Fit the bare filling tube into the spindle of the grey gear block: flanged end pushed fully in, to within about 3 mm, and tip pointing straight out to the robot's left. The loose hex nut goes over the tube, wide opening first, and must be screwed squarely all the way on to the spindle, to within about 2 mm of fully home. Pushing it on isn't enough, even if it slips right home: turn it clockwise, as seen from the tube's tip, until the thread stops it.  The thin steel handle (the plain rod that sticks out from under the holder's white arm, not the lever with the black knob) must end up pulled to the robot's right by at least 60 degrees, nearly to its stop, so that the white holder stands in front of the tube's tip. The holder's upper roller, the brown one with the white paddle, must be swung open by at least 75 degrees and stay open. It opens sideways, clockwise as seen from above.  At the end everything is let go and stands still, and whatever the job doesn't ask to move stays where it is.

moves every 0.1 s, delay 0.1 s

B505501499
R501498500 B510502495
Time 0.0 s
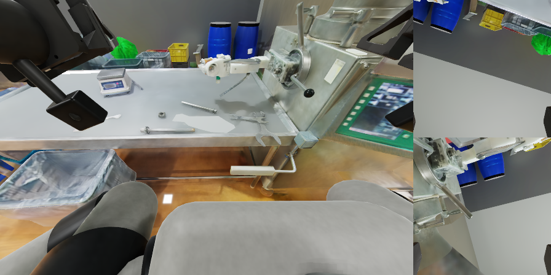C546 R575520317499535594404473509089e615567234 L450519318499535594406531488089e412568234

R501498500 B515503493
R501498500 B518504493
R501498500 B519504492
R501498500 B519505492
B519505492
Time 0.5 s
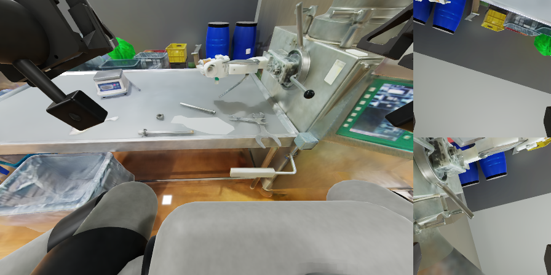C546 R576515314498535594404473508089e618562232 L452515315499535594406531487089e415563230

B519505492
B518505492
B518504492
B518504492
B519504492
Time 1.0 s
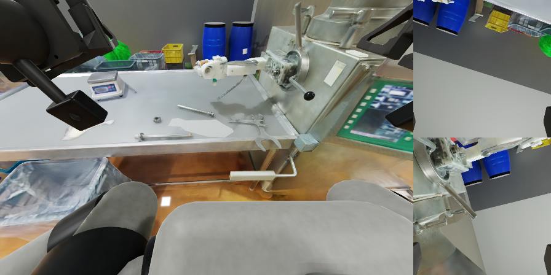C546 R576514316498535594404473508089e617561233 L452514318499535594406531487089e414562233

B519505492
B519505492
B519505491
B519505491
B519505492
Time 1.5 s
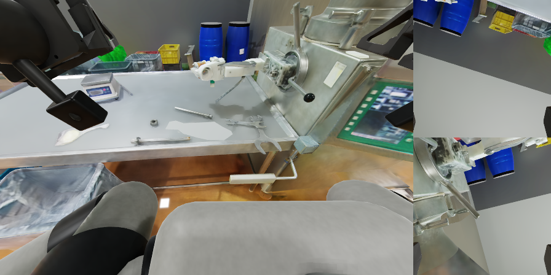C546 R575516317498535594404473508089e617563234 L451516318499535594406531487089e413564233

B519505492
B519504492
B519504492
B518504492
B518505492
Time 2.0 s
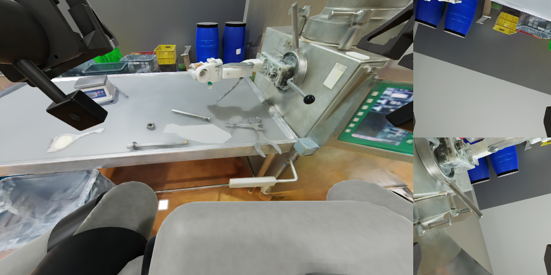C545 R577514314498535594404473509089e618561231 L453514316499535594406531487089e415562231

B518505492
B519505492
B519505492
B519505492
B519505491
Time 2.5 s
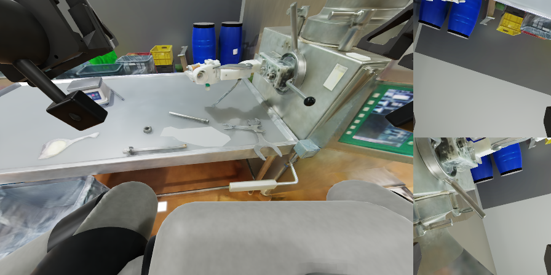C546 R577513316498535594404473508089e619561233 L453513317499535594406531487089e416561233

B519504491
B519504492
B519504492
B519505492
B518505492
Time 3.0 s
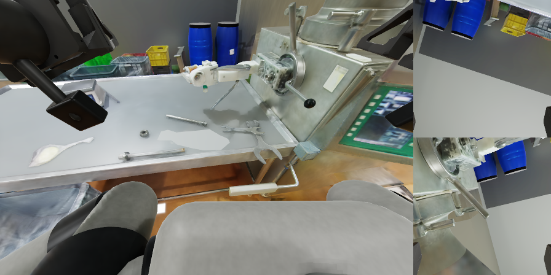C546 R576516316498535594404473508089e617563233 L451516316499535594406531487089e414564231

B518505492
B518505492
B519505492
B519505492
B519505492
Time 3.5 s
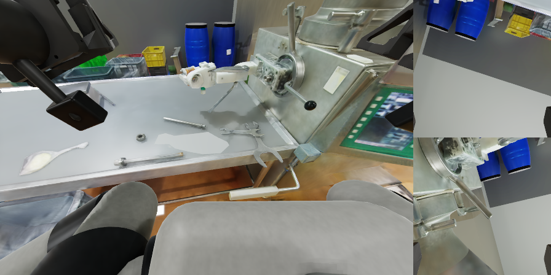C547 R576515315498535594404473509089e617562232 L451514317499535594406531488089e414563232

B519505492
B519505491
B519504491
B519504492
B518504492
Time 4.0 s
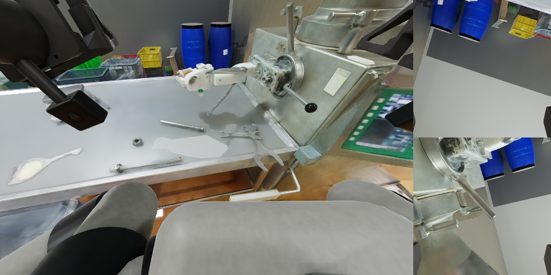C546 R576517317499535594404473509089e616564234 L451516320500535594406531488089e413564235

B518505492
B518505492
B519505492
B519505492
B519505492
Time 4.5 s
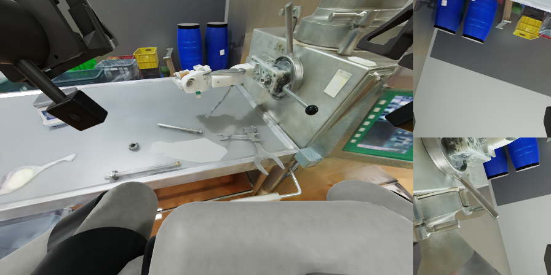C546 R575520316499535594404473509089e616567233 L450519317499535594406531488089e412567233

B519505492
B519505492
B519505492
B518505491
B518504491
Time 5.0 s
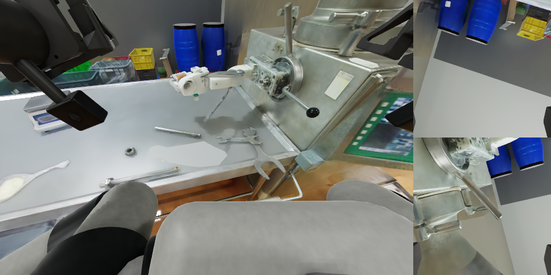C546 R576515316498535594404473508089e618563232 L452515317499535594406531487089e414563232

B518504492
B519504492
B519504492
B519504492
B519504492
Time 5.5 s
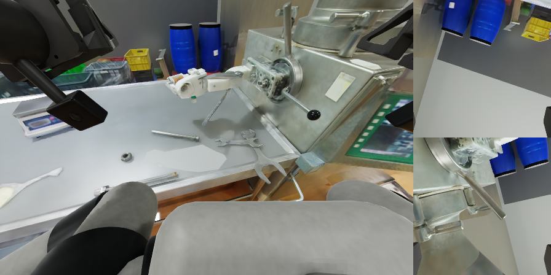C546 R575515318498535594404473508089e616562235 L450514318499535594406531487089e413562233

B519504492
B519504492
B519504492
B519504492
B519504492
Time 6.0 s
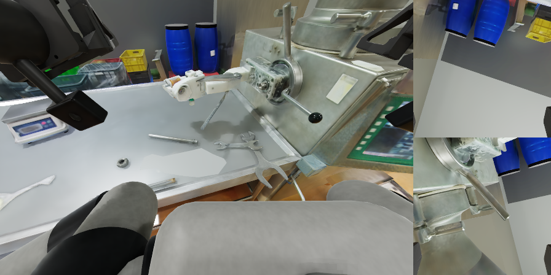C546 R577513316498535594404473508089e618560233 L453512317499535594406531487089e415560232

B519503492
B519503492
B519503491
B519503491
B519503492
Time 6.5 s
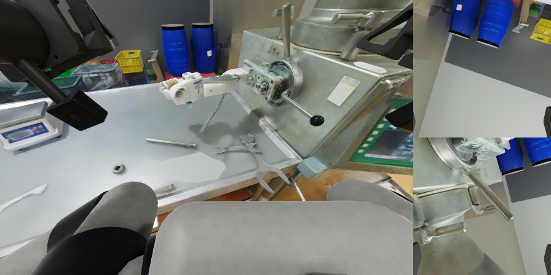C546 R574514313498535594404473508089e616561230 L450514314499535594406531487089e413562229

B519503492
B519503492
B519503492
B519504492
B519504492
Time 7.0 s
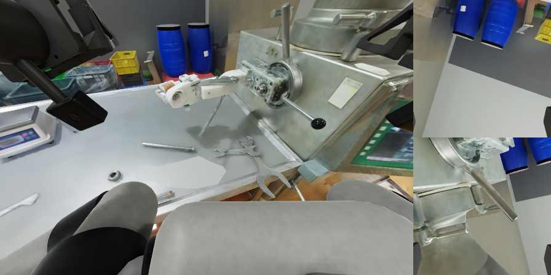C546 R576512319497535594404473507089e618559236 L451511319498535594406531486089e414560234

B519504492
B519503492
B519503492
B519503492
B519503492
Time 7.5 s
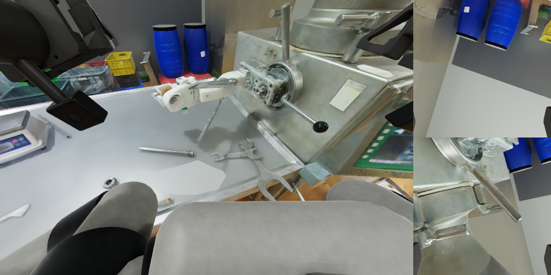C546 R573513319497535594404473507089e615560236 L449512319498535594406531486089e412560234

B519503492
B519503492
B519503491
B519504491
B519504492
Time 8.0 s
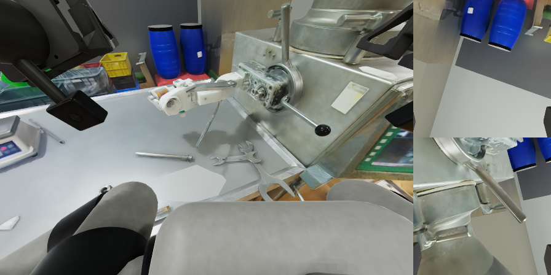C547 R577516316499535594404473509089e617563233 L452516318499535594406531488089e414564233

B519504492
B519503492
B519503492
B514502494
B509501497
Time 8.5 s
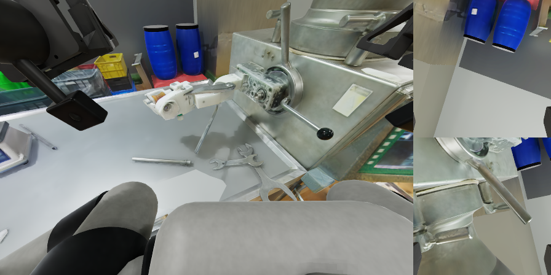C546 R573516315497535594404473507089e615563233 L448515315498535594406531486089e412563230

hold
hold
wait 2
R496508512496504503500 L499511503496498496500
R492516524493508506500 L497521506491497492500
R491520526491509504500 L496526506489497492500
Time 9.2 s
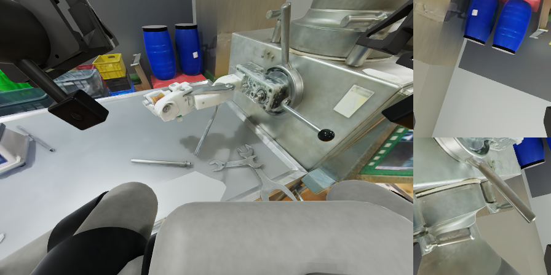C546 R576517317500537593406468513089e618562232 L452517317500538593407534486089e414564231

R490520526491508504500 L496526506489496492500
R491519528491509506500 L497528506489495491500
R491520525491508505500 L497527506490496492500
R490520525491508504500 L497526505490497492500
R490520528491510505500 L496527506489496491500
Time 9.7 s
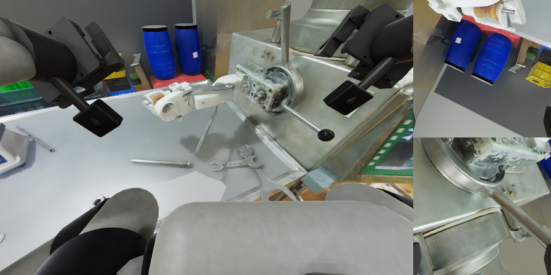C546 R572525330509551586413461532089e621552238 L450529320501553585414544474089e415566229

R489520525491508504500 L496526505489496492500
R488520524491508504500 L497526505489496492500
R490519527491509506500 L498527506489496491500
R490519525491508505500 L498526505490497492500
R491517525492508505500 L499526505489497492500
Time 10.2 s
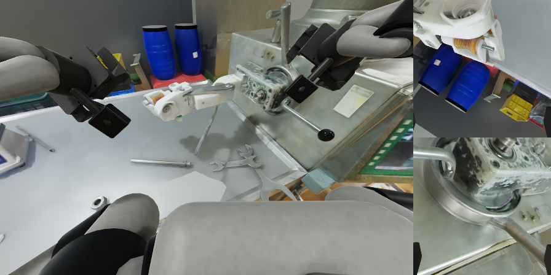C546 R567535343515564575424459551089e621539249 L448541323505566575424551460089e415566227

R490519527491509505500 L498528505488496491500
R491518525491508505500 L498526505489497492500
R489517525492508505500e487481530 L497525505490497492500
R489518528491509506500e484480532 L497526506489496491500
R488521525491508505500 L497524505490496492500
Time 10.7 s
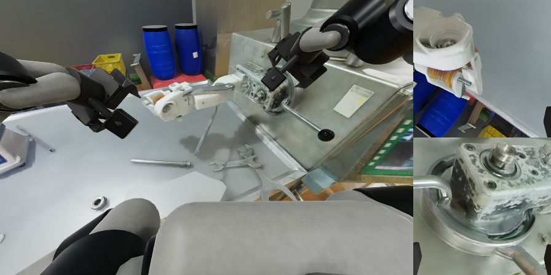C546 R563543356519576563439459568089e617528263 L447553326512577563434553447089e415566226

R487520524491507505500 L497523505490497492500
R486518527492508507500 L497525506489496491500
R489518526492508506500 L497523505490496492500
R488520525491508506500e476479525 L498523505490497492500
R487520527491509507500e472479527 L497525506489497490500
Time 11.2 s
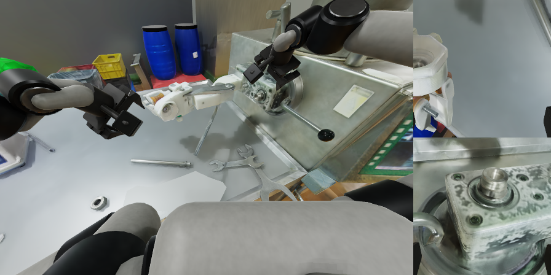C546 R558552369518586547454465582089e608520277 L446565329519584550445552434089e413565227

R489514525493508505500 L498524505490497491500e498504507
R491503514498503502500 L498526506489496491500e498504508
R496503504 L497526508488495490500
R500503500 L495529509487494488500
R500502500 L496532509486494488500
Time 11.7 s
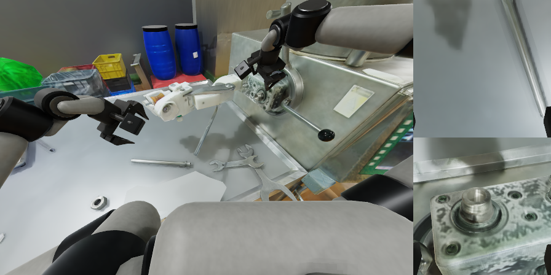C546 R555556377517591539464469588089e600515284 L445579332532589534459545421089e412565231

R500502500e498493499 L497533509486495487500
Re498492499 L497534509486495487500
L497533509486495488500e495497517
R498495501 L497533509486495488500e495495520
L496526512487494488500
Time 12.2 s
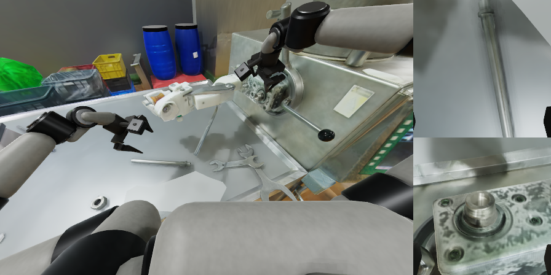C546 R555558376516591538464470588089e600514284 L444598335550586513475528407089e409562238

L493523515488494488500
L497526511488496490500
L497522510491496492500
L498515510493497494500
L498506508497498497500
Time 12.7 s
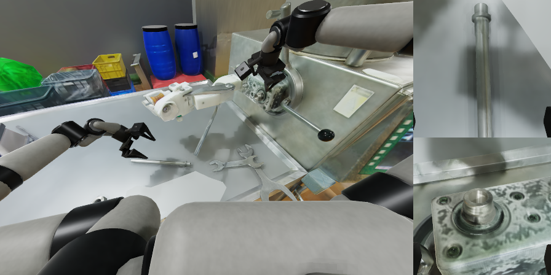C546 R556557377516591538464469588089e600514284 L441612339566576501488511401089e407553250

L498506506497499498500
L499506506497499496500e503476524
L497510504496498497500e505477526
L499507504497499498500
L499502508499499498500
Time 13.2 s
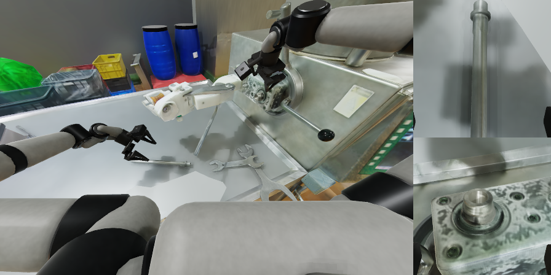C546 R556557377516591538464469588089e600514284 L441617340570571497492504400089e408544260

L499506504498499498500
Re499495499 L499512499496499498500
Re499495499 L499511500496499498500e506495516
L500505501e505494512
L500502501
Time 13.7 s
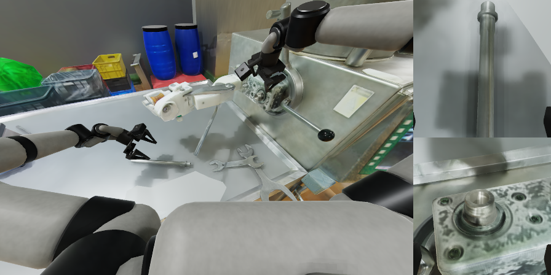C546 R556558377516591538465470588089e600513284 L440619342573568495493500400089e410542267

L500499502
L500499502
L500499502
L500499502
hold
hold
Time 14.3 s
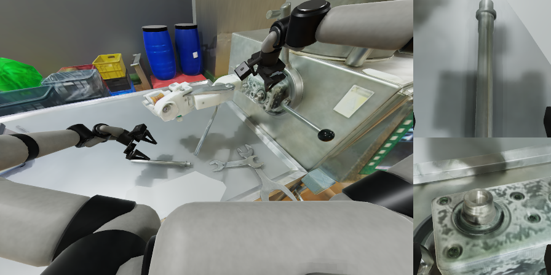C546 R556557377516591538464469588089e600513284 L440619342573568495493500400089e411541268

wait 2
L500514499500501502482
L501529498500501503482
L501527494499501503491
L501527491498502503483e508501515
L501524495499502503483e510499519
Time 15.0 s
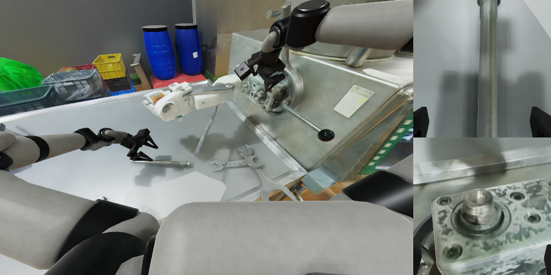C546 R556557377516591538464469588089e600513284 L440627342571570496493501400066e412544271

L502522497499502503491
L502516496
L501515496
L501514498e509501514
L501513498e510500516
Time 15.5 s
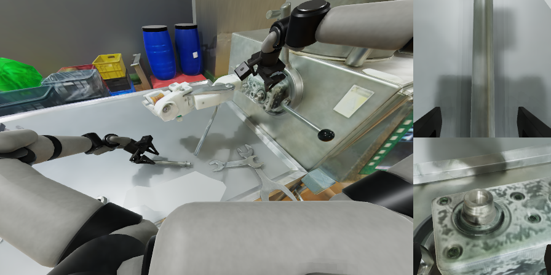C546 R556557377516591538464469588089e600513284 L440634341569572495491501400052e415545277

L500510497
L501508498499501501494
L500509498499501501494
L501510497499501500495
L500510497
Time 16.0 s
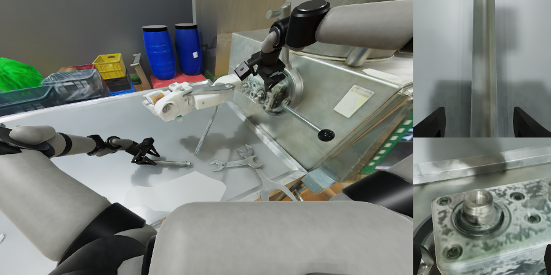C546 R556557377516591538464469588089e600513284 L440638341569572495491501400046e419545282

L502508499e510500512
L502505500e504502505
L499505498
L500503498
L499503498
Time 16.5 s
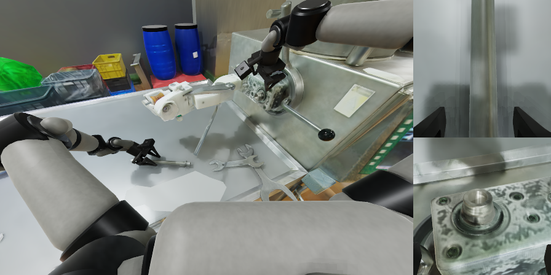C546 R555557377516591539464469588089e600512284 L441639341568573494490501400046e424543288

L499503498
L500503499
L500502499e497502497
Le497502496
hold
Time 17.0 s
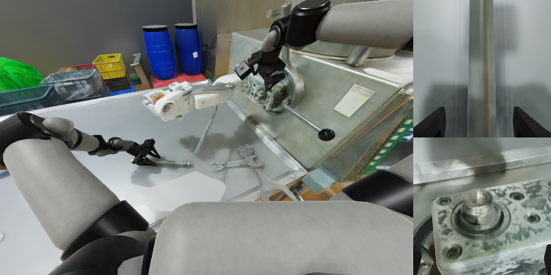C546 R555557377516591538464469588089e600512284 L441639341568573493490501401046e424544288

L498503498
hold
hold
hold
hold
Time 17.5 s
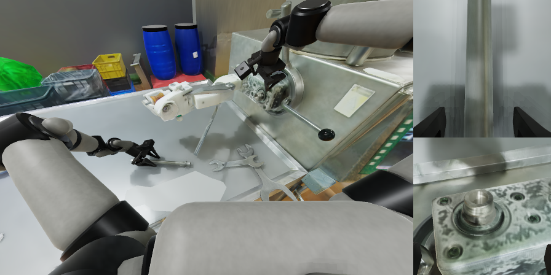C546 R555557377516591538464469588089e600512284 L440640341568573493490500400046e424544288

hold
hold
L500501500500500500460
L500501500500500500460
L500501500500500500468
L500501500500500500482
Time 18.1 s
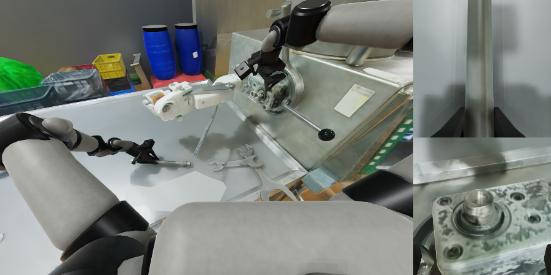C546 R555557377516591538464469588089e600512284 L440640341568573493490500400019e424543288

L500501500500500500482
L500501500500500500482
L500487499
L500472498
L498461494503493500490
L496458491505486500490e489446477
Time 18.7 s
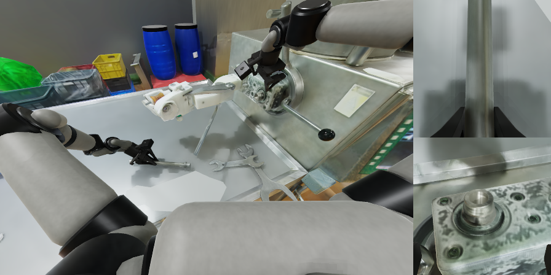C546 R555557377516591538464469588089e600512284 L441635338568573493491498400015e423536287

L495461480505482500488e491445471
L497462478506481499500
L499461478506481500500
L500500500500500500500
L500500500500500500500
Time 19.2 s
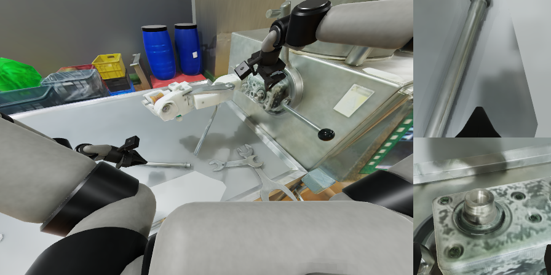C546 R555557377516591538464469588089e600512284 L438619327567573515519503402000e422513277

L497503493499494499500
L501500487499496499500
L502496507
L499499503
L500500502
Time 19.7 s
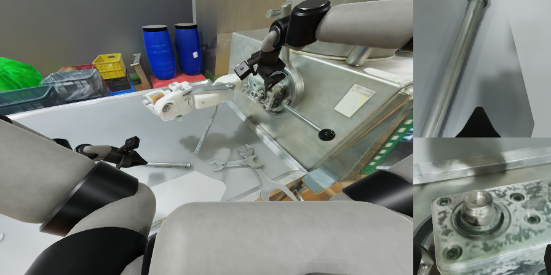C546 R559554377516591538464469588089e604509284 L442617325567572516522502402000e426510276

L500500502
L501504508500504500540
L502509513500508500540
L503514514499509500540
L502520507497508500527
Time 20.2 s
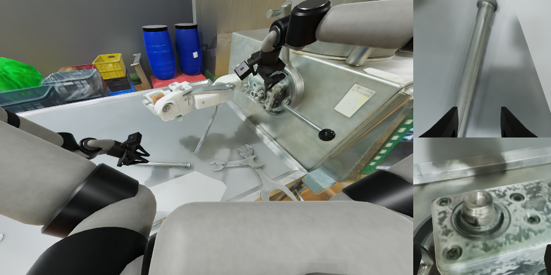C546 R559554377516591538464469588089e604509284 L443616331568572514514506401035e426513277

L503519508497509500514
L502517510498509500505
L502518509498509500500
L502519507497508500500
L502523504497506500500
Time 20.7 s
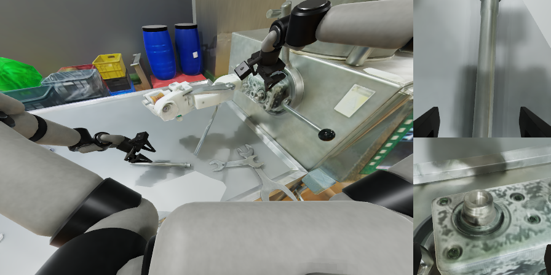C546 R559554377516591538464469588089e604509284 L444622338568573502498505400054e424524280

L502524502498504500500
L501519497497503500500
L500516495497502500495e497516498
L500514497499501500494e497514498
L500514497
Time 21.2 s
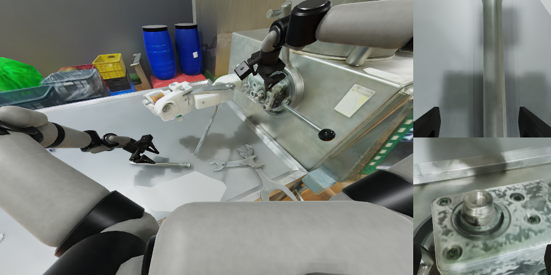C546 R559554377516591538464469588089e604509284 L445629341568573498493504400051e424533282

L498515493
L500512496
L500510499
L500511499
L500512497
